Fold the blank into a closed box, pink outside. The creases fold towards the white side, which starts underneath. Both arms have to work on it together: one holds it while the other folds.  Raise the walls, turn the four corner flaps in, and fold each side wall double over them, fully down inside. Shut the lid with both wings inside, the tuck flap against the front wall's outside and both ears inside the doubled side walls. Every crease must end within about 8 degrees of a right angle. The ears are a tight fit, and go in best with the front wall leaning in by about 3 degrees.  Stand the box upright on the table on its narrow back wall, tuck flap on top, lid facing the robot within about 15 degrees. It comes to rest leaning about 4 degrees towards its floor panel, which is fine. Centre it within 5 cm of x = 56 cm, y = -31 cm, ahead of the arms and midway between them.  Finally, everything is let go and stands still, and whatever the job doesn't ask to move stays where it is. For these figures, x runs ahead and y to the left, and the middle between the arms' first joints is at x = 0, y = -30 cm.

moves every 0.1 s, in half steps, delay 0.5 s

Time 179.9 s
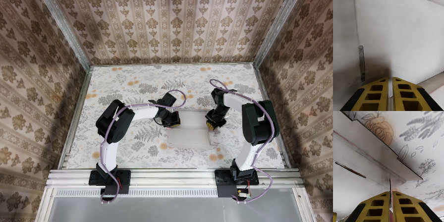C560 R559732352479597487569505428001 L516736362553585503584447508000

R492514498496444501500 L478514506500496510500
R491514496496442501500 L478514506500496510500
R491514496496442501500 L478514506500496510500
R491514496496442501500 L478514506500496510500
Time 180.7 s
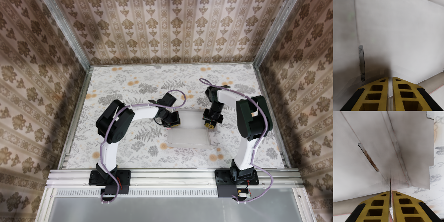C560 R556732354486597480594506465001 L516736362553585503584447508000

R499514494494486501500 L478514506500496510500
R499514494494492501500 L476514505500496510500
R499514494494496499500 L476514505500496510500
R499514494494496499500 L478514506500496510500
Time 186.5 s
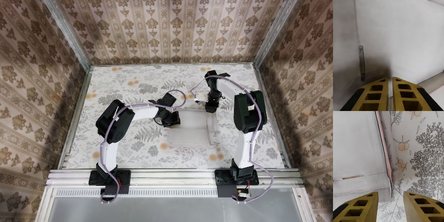C560 R557726382495600496522505597029 L516736362553585503584447508000

L476514505500494510500
L476514505500494510500
L476514505500494510500
L476514505500494510500
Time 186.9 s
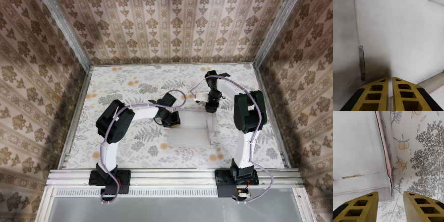C560 R557726381495600495522505597029 L516736362553585503584447508000

L476514505500494510500
R500512500502500500494 L476514505500494510500
R502528500502500500494 L476514507500494510500
R504542501 L476514505500494510500
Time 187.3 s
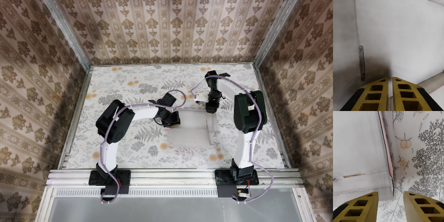C560 R557726381496600495522506597029 L516736362553585503584447508000

R504556499 L476514505500494510500
R504550499 L476514505500494510500
R502540502 L476514505500494510500
R500532502 L476514505500494510500
R500530500498498500475 L476514505500494510500
R500530498498498500475 L476514505500494510500
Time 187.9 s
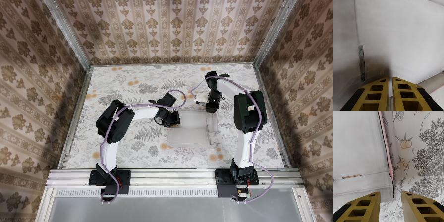C560 R557728380496600495523506597024 L516736362553585503584447508000

R501530496498498500492 L476514505500494510500
R501524496 L476514505500494510500
R501524494 L476514505500494510500
R502522492 L476514505500494510500
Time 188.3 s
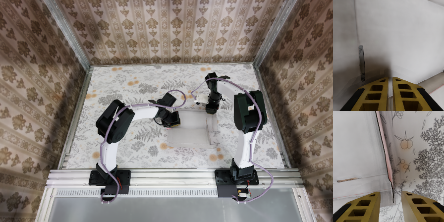C560 R557729381495600497523505597008 L516736362553585503584447508000

R502522492 L476514507500494510500
R502522492 L476514507500494510500
R502522492 L476514505500494510500
R502522492 L478514506500496510500
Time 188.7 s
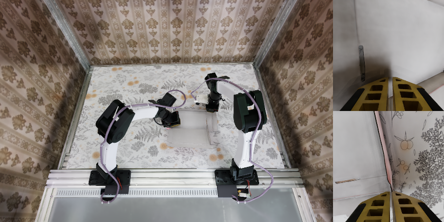C560 R557730381495600496522505597000 L516736362553585503584447508000

R502522490496512499500 L476514505500496510500
R500522490496524499500 L476514505500494510500
R500522488496534499500 L478514506500496510500
R499522485496540499500 L478514506500496510500
R499522485496544499500 L476514505500494510500
R497522485496546499500 L476514505500494510500
R496522489498546500500 L476514505500496510500
R496520489498546500500 L476514505500494510500
R494520489498546500500 L478514506500496510500
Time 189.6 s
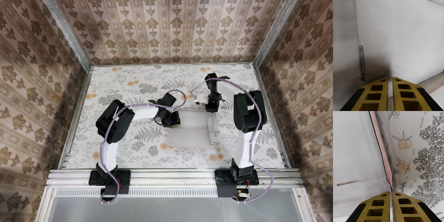C560 R557730381494600496532505595000 L516736362553585503584447508000

R493520486496546501500 L478514506500496510500
R493520484496548501500 L476514505500494510500
R493520482496548501500 L476514505500496510500
R491520482496548499500 L476514505500494510500
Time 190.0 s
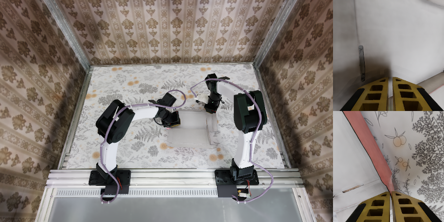C560 R558731380494600497549506587000 L516736362553585503584447508000

R491520482494546499500 L476514505500494510500
R490520480494546501500 L478514506500496510500
R490520480494546501500 L476514505500496510500
R488520477494546501500 L476514505500496510500
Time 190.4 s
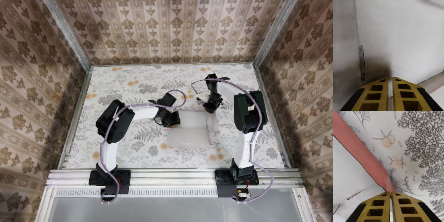C560 R558731381493600499566505575000 L516736362553585503584447508000

R486520477494546501500 L478514506500496510500
R482520476492550500500 L478514506500496510500
R480520476491554502500 L478514506500496510500
R479520475493558503500 L476514505500496510500
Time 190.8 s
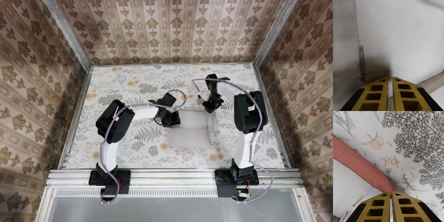C560 R559731381493600501580505560000 L516736362553585503584447508000

R476520477493558505500 L478514506500496510500
R474520476493560505500 L478514506500496510500
R470520476493560507500 L479514504500496510500
R468520475491560506500 L478514506500496510500
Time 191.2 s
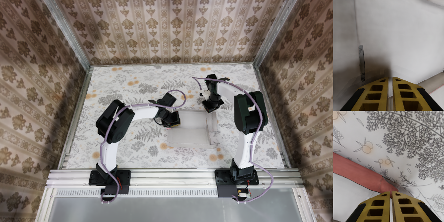C560 R559730381494600504591504542000 L516736362553585503584447508000

R468520475490560508500 L476514505500496510500
R470520476490544508500 L476514505500494510500
R472520476493528507500 L478514506500496510500
R472518476491514506500 L478514506500496510500
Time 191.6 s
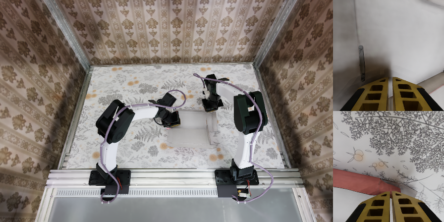C560 R560730381496600506599503512000 L516736362553585503584447508000

R474518476491508506500 L476514505500494510500
R474518476491504506500 L476514505500496510500
R474518476491502506500 L476514505500496510500
R474518476491502506500 L476514505500496510500
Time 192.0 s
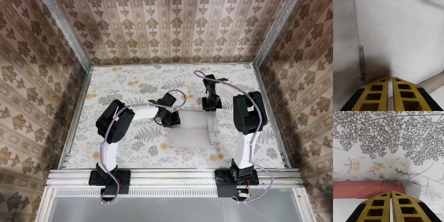C560 R559731381497600508600504493000 L516736362553585503584447508000

R476518477491500506500 L478514506500496510500
R476518477491500506500 L478514506500496510500
R476518477491500506500 L478514506500496510500
R476518477491500506500 L478514506500496510500
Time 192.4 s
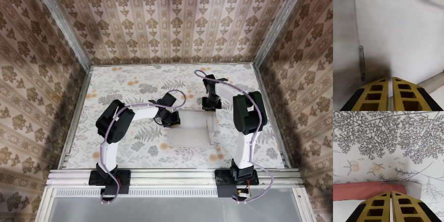C560 R559731380497600508599504490000 L516736362553585503584447508000

R476518477491498506500 L478514506500496510500
R476518477491498506500 L478514506500496510500
R476518477491498506500 L478514506500496510500
R476518477491498506500 L476514505500496510500
R476518477491498506500 L478514506500496510500
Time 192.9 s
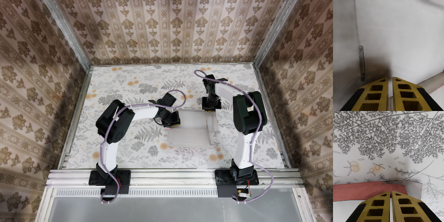C560 R559731380497600508599504489000 L516736362553585503584447508000

R487508485491498506500 L478514506500496510500
R495498493491498506500 L478514506500496510500
R495476495491498506500 L476514505500496510500
R495456495491498506500 L478514506500496510500
R493458494493498505500 L478514506500496510500
R496460499 L478514506500496510500
R502470500500482502538 L478514506500496510500
R502472502500466502538 L478514506500496510500
R503472507502452502524 L478514506500496510500
R505474507502444500500 L478514506500496510500
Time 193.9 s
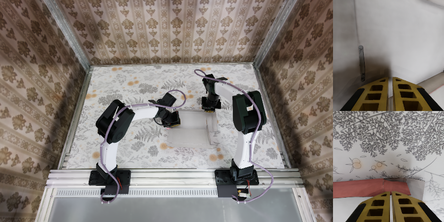C560 R558729380495600504599505488000 L516736362553585503584447508000

R506474509504442501500 L478514506500496510500
R506474509504440501500 L478514506500496510500
R508474510504440501500 L476514505500496510500
R508476510504440501500 L476514505500496510500
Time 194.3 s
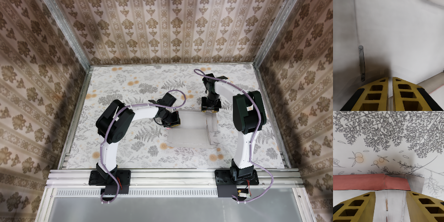C560 R558729379495600502600505499037 L516736362553585503584447508000

R508476510504440501500 L478514506500496510500
R508476510504440501500 L478514506500496510500
R508476510504440501500 L478514506500496510500
R510478510502440500500 L478514506500496510500
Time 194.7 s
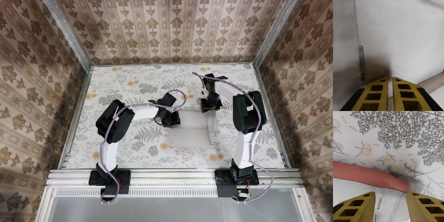C560 R557729379494600500595506530037 L516736362553585503584447508000

R510478510502438500500 L478514506500496510500
R510478510502438500500 L478514506500496510500
R508478510502438500500 L478514506500496510500
R509478508502440500500 L478514506500496510500
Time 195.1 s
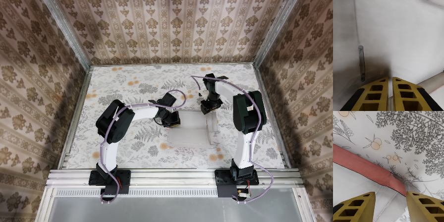C560 R557729379494600499585506552037 L516736362553585503584447508000

R509480508502440498500 L478514506500496510500
R509480508502440498500 L476514505500494510500
R511480508502440498500 L476514505500496510500
R511480508502438498500 L476514505500496510500
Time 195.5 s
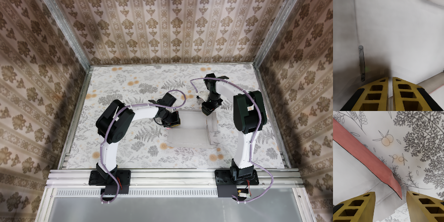C560 R557729379494600497565506576037 L516736362553585503584447508000

R511480508502456498500 L478514506500496510500
R511482508502472498500 L478514506500496510500
R509480508502484498500 L478514506500496510500
R509480508502492500500 L478514506500496510500
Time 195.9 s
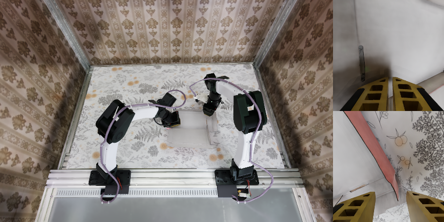C560 R557729379495600495541507591037 L516736362553585503584447508000

R509480508 L478514506500496510500
R509480508 L478514506500494510500
R507480507 L478514506500496510500
R503484505 L476514505500494510500
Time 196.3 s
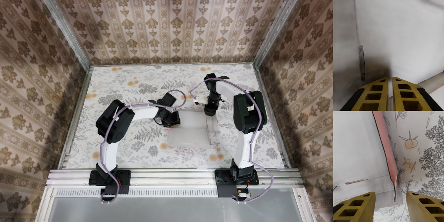C560 R557729379495600494528507596037 L516736362553585503584447508000

R502490502 L476514505500494510500
R500492500 L476514505500494510500
R500494500 L476514505500494510500
R500494502 L476514507500494510500
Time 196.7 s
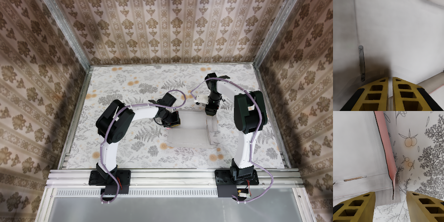C560 R558728380495600495526506596037 L516736362553585503584447508000

R500496502 L476514505500494510500
R500496502 L476514505500494510500
R500496502 L476514505500496510500
R500496502 L476514505500494510500
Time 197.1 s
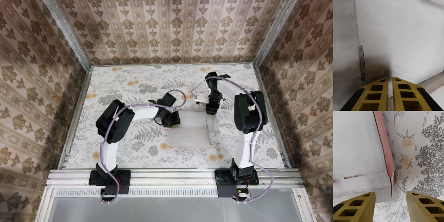C560 R558727380495600494526507596037 L516736362553585503584447508000

R500496502 L476514505500496510500
R500496502 L478514506500496510500
L478514506500494510500
L478514506500496510500
L476514505500496510500
L476514505500494510500
R499508504 L478514506500496510500
R499518504 L478514506500496510500
R501524506 L476514505500494510500
R499524506 L476514505500496510500
R499530504 L476514505500496510500
R500536502 L476514505500496510500
R500542502 L478514506500496510500
R500546498 L478514506500496510500
R501550496 L479514504500496510500
R501548494 L478514506500496510500
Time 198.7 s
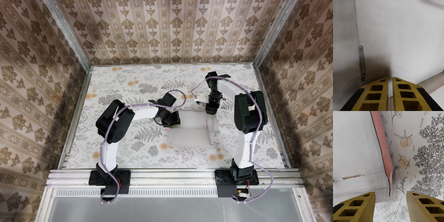C560 R558727381495600496526506596037 L516736362553585503584447508000

R502546492495500497500 L476514505500496510500
R504544493495500497500 L476514505500494510500
R504544491493500496500 L478514506500496510500
R502544490493500496500 L478514506500496510500
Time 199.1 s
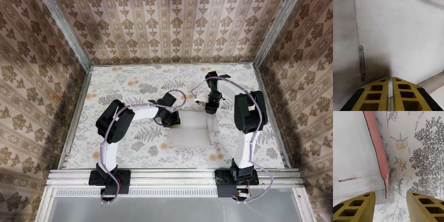C560 R557728382495600498526503597037 L516736362553585503584447508000

R504544491493500496500 L476514505500494510500
R504538491493500496462 L478514506500496510500
R501522494496500499462 L478514506500496510500
R500506500500500500485 L476514505500494510500
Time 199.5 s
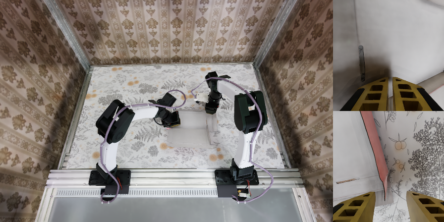C560 R557728382495600498526503597037 L516736362553585503584447508000

R498500500 L476514505500494510500
L476514505500494510500
L476514505500494510500
L476514505500494510500
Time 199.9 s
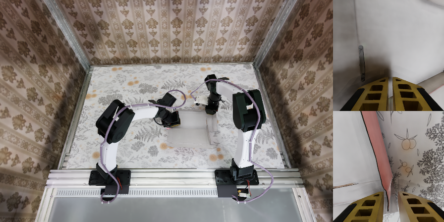C560 R558733381496600495526506596002 L516736362553585503584447508000

L476514505500494510500
L476514505500494510500
L476514505500494510500
L476514505500494510500
L476514505500494510500
L476514505500494510500
L476514505500494510500
L476514505500494510500
L476514505500494510500
L476514505500494510500
L476514505500494510500
L476514507500494510500
L476514507500494510500
L476514505500494510500
L478514506500496510500
L476514505500496510500
R497500495498514502499 L476514505500494510500
R495500493498530502499 L476514505500494510500
R496498491496542501499 L476514505500496510500
R494498491494550501499 L476514505500494510500
R494498491496550501499 L476514505500496510500
R494498491496548499499 L478514506500496510500
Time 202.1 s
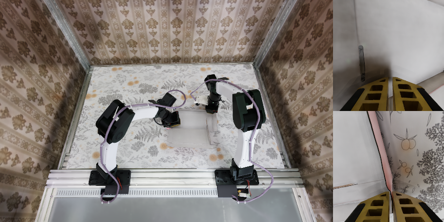C560 R558733381496600495527506596001 L516736362553585503584447508000

R493498493498546500499 L478514506500496510500
R493498493498546500499 L478514506500496510500
R493498493498546500499 L478514506500496510500
R493498493498544500499 L476514505500496510500
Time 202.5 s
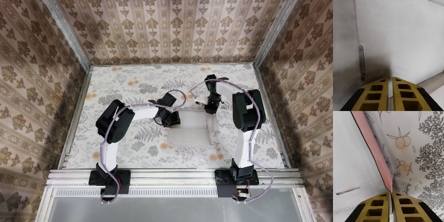C560 R558733380494600495545507589001 L516736362553585503584447508000

R493498493500544498499 L476514505500494510500
R493498494500544498499 L478514506500496510500
R493498494500544498499 L478514506500496510500
R493498494500544498499 L476514505500496510500
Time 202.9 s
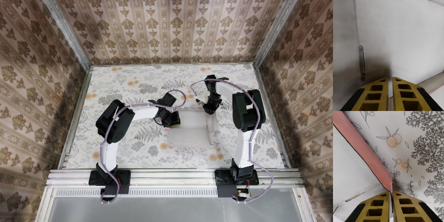C560 R558733380493600495563509578001 L516736362553585503584447508000

R493498494502544498499 L478514506500496510500
R493498494502544498499 L478514506500496510500
R493498494502550498499 L478514506500496510500
R491498496502554498500 L478514506500496510500
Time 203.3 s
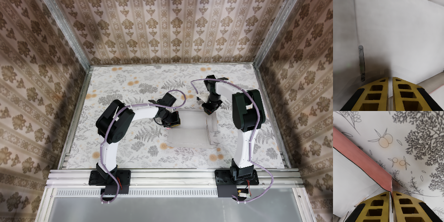C560 R558733379492600495577509564001 L516736362553585503584447508000

R491498496500558498500 L478514506500496510500
R491498494500558498500 L476514505500496510500
R491498496500560498500 L478514506500496510500
R490498498502560498500 L478514506500496510500
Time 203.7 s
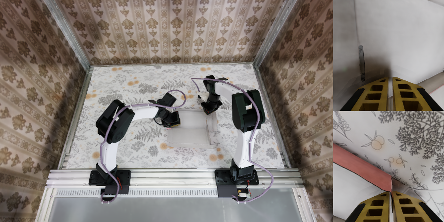C560 R557733379492600496588509547001 L516736362553585503584447508000

R490498498502560498500 L478514506500496510500
R490498498502560498500 L478514506500496510500
R492498498502546498500 L478514506500496510500
R495498497502530498500 L478514506500496510500
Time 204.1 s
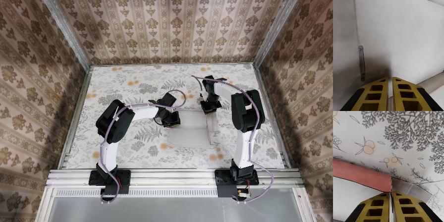C560 R557733378492600498597508522001 L516736362553585503584447508000

R498498498502516498500 L476514505500494510500
R498498498502508498500 L476514505500496510500
L476514505500496510500
L478514506500496510500
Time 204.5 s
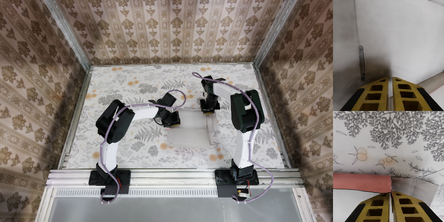C560 R556733378493600499600507496001 L516736362553585503584447508000

L478514506500496510500
L478514506500496510500
L478514506500496510500
L478514506500496510500
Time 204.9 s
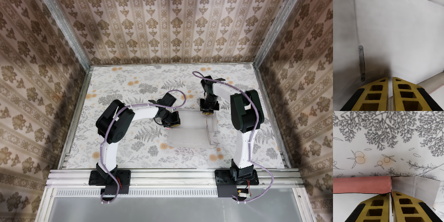C560 R556733377493600500599507490001 L516736362553585503584447508000

L478514506500496510500
L476514505500496510500
L478514506500496510500
R500498500500500500520 L478514506500496510500
